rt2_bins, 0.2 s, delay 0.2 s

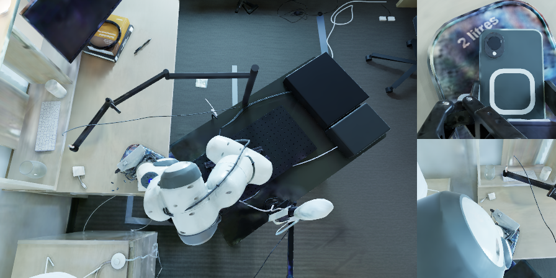R 338 -291 48, 8 -50 -86, -99 -16 0, 74. Camera 197 93 1291, -16 -23 -96, -83 56 0

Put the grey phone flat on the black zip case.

0 127 128 127 129 129 128 0
